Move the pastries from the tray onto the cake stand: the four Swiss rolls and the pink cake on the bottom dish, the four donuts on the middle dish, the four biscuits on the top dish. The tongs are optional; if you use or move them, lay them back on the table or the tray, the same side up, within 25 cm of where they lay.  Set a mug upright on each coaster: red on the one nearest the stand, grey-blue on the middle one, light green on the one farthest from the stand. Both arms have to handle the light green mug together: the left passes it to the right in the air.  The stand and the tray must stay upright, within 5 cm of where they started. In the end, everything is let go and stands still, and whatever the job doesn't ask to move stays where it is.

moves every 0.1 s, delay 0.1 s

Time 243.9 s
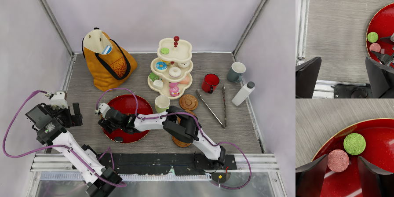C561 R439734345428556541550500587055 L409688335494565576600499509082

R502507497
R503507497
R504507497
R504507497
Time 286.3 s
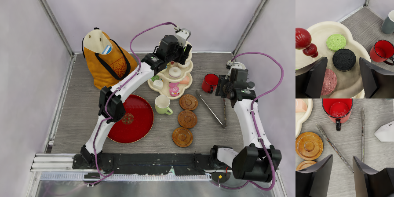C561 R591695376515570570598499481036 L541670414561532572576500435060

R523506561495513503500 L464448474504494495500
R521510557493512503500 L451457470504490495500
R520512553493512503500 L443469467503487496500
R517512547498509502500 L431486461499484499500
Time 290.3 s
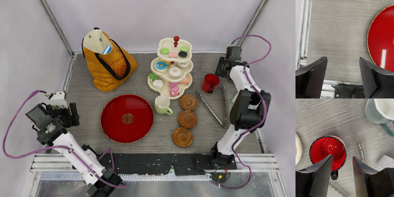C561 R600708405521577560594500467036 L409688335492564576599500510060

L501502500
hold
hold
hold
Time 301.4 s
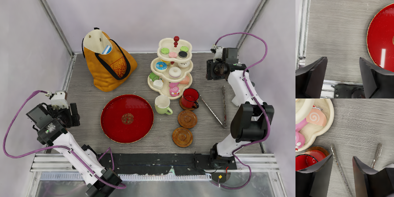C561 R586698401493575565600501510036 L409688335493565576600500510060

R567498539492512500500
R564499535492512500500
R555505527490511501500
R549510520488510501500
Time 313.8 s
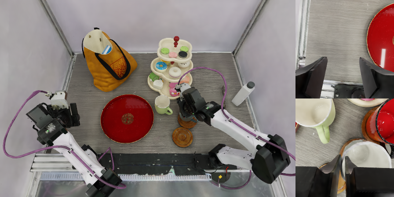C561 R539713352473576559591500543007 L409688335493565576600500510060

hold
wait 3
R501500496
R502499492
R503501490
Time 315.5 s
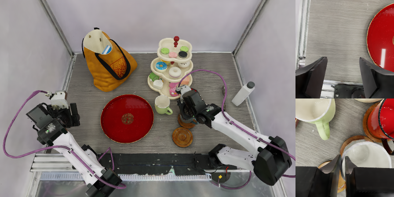C561 R540714350473576559591500542007 L409688335493565576600500510060

R501500498
R501501498
hold
hold
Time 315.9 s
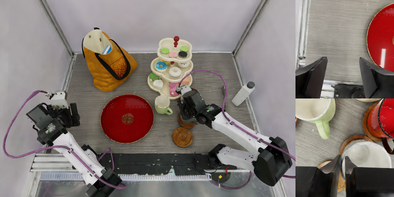C561 R540714350473576559591500542007 L409688335493565576600500510060

hold
hold
hold
R500499501500500500520 L500500500500500500526
R500498500500500500520 L499499501501500500526
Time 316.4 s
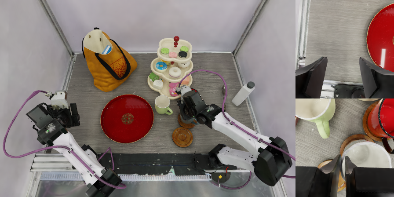C561 R540714350473577558591500542008 L409688335493565576600500510067

R499499500500500500517 L508501505503505500519
L517504509505509500500
R499495498497499500500 L532506517509517499500
R500488497496499499500 L543507524513522498500
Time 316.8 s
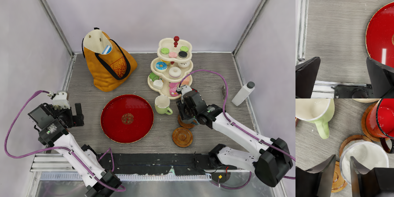C561 R540713350473576560591499542025 L412689335496563577600501505086

R501480496496499499500 L548505529516524497500
R503476494495499498500 L548503532518524497500
R507475487492499496500 L552497535521526496500
R511473482489499493500 L554493537523528495500
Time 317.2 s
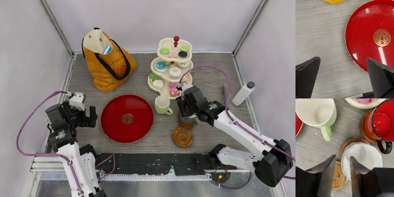C561 R539704351473575561591499542025 L430694342524553582596500472086

R497468489491492495500 L557492535523530494500
R482468497494486497500 L559491533523531493500
R466472502494478497500 L556492528521530493500
R456474503493472496500 L554495525518530493500
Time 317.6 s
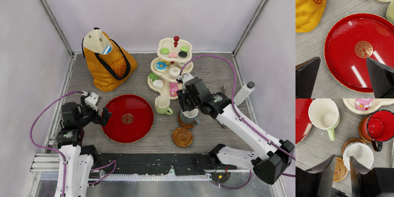C561 R535690353469575559588499547025 L448697349554537576581502442086

R458476504494474497500 L548495522516527493500
R463478504495478497500 L545495520516525493500
R474485504496486498500 L543494517515524492500
R480487506498492500500 L541494515514523492500
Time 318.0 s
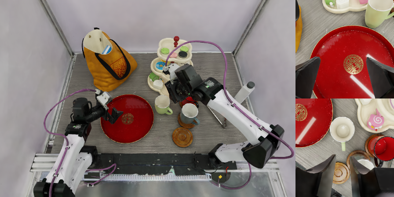C561 R523680358459575552577499563025 L461701354573529562564502423086

R488496503497495500500 L540493514514522491500
R494502499497496499500 L539494512513522491500
R497505496496496498500 L539495511512522491500
R497506495496496498500 L539493510512523490500
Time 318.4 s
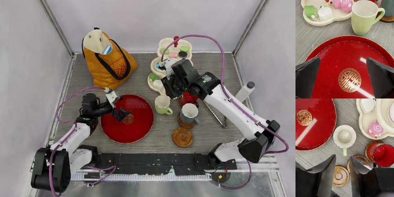C561 R521678360457574553577499564025 L472706358586522546547501412086

R497506495496496498500 L540493509512524490500
R497506495496496498500 L541492510511525489500
R498505496496497499500 L542489512511525489500
R499503497497498499500 L543490512511525488500
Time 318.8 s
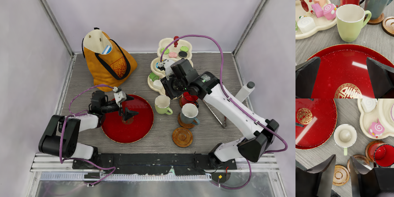C561 R520679359457576550575499566025 L483711360596514525526499403086

R500501497 L539497514510519490500
L536505517509513491500
L525515512503506496500
L517522509498503500500
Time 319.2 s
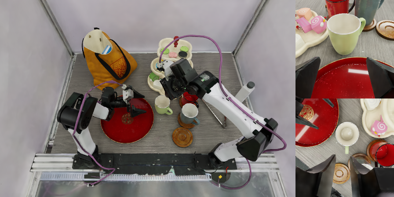C561 R520679358457577548574500567025 L494717364599506510510500400086

L509513504
L505505506
L503500506
L502499505
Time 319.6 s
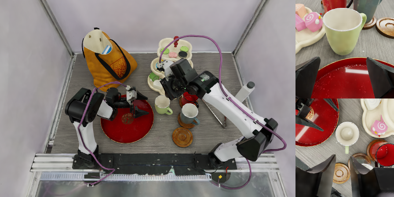C561 R520679358457577548574500567025 L496720363599508508508498400086

L502500505
L502500505
L502500505
L501501503
L500502502
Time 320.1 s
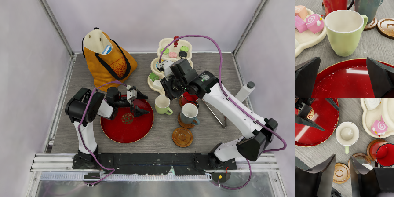C561 R520679358457577548574500567025 L496720364599507508508499400086

L500502501
L500502500
hold
hold
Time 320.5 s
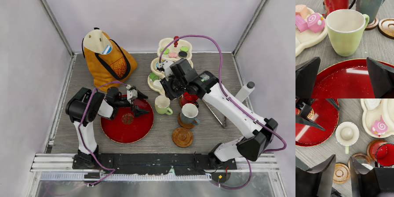C561 R520679358457577548574500567025 L496720365599508509509498400086

hold
L510504501
L520509501501499500500
L531512502
L536512504
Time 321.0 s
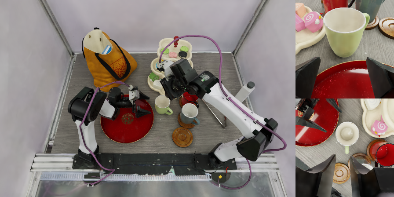C561 R520679358457577548574500567025 L501724363599509507508497400086

L532505508503497498500
L527499511503497497500
L522496510503497497500
L521495510503497497500
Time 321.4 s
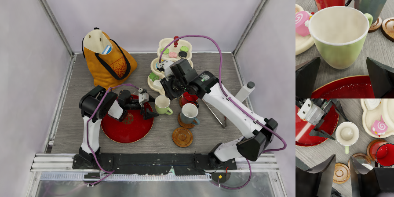C561 R520679358457577548574500567025 L511728364599510507508497400086

L520496507502498498500
L519496505502499498500
L512496504
L505496504
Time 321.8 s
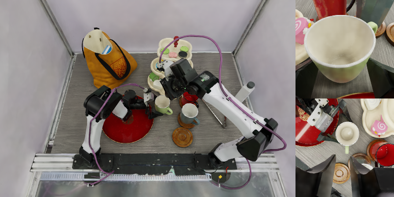C561 R520679358457577548574500567025 L517728365599509507507499400086

L501497503
L500496503
L500496503
L500496502
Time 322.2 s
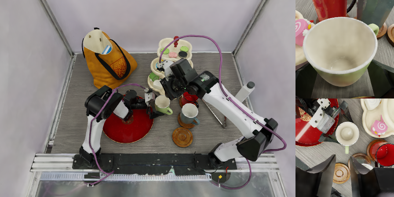C561 R520679358457577548574500567025 L517728365599509508508499400086

L500496502
L500496502
L500496502
L500497501
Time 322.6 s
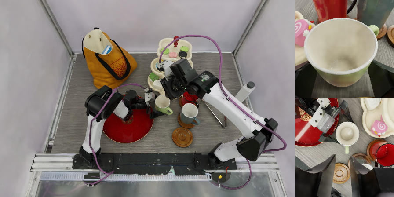C561 R520679358457577548574500567025 L517728365599508508508498400086

L499498501
hold
hold
hold
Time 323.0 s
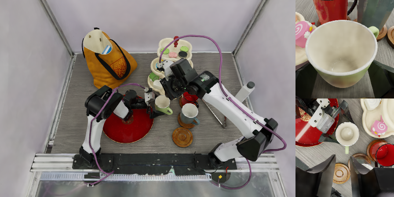C561 R520679358457577548574500567025 L518727365599508508508499400086

hold
R500500500500500500510 L500500500500500500467
R500500500500500500510 L500500500500500500467
R500500500500500500508 L500500499500500500474
L500500499500500500474
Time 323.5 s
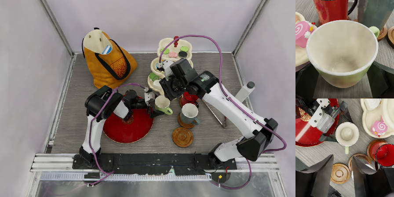C561 R520679358457576548574500567034 L518727365599508508508499400080

L500500499500500500474
hold
R500499500 L499492499
L499484499498500501490
L498473497496500502490
L497462496495499503490
L494453499499495501490
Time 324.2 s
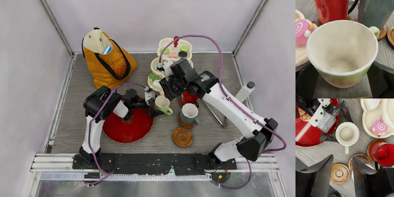C561 R520679358457576548574500567035 L517725365599512509509494401080

L491449503503490498490
R492498509 L479455509505478497490
R484498518 L469463513504468497490
R474498529 L466470509503468498490
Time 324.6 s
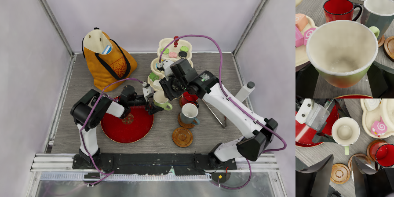C561 R519677359456575549574500567035 L512715366596513524525495403080

R468506536498501498500 L469470506504472498490
R468512536499501498500 L482469497506484496490
R470514533501501500500 L492470489507495495490
R482519519500501500500 L499474490507500495490
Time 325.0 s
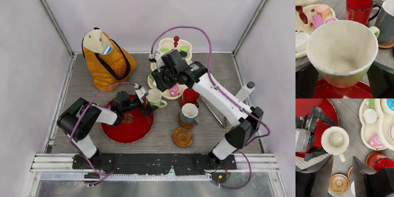C561 R510678370456576549574500567035 L504712366589514544545496411080

R491521509499501499500 L502477493506501495490
R496517505 L503478496506501495490
R498519502498501498500 L504477496506501495490
R499518501497501497500 L504477497507501495490
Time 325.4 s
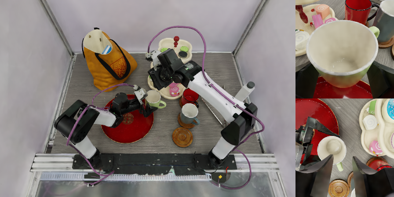C561 R507679372455574550574500567035 L504712365589514543544496410080

R500518500497501497500 L504477497507501495490
R500516500497501497500 L503478498506501496490
R500516500497501497500 L502483500505501496490
R500515500497501497500 L501488501504500497490
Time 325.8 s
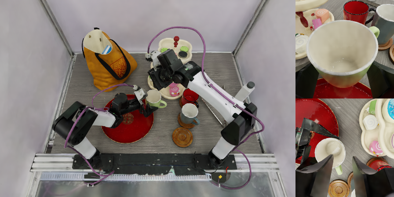C561 R507680372455574550574500567035 L505707364590510543544498410080

R500513500497501498500 L501495501
R500509501
R500504500
L500503499
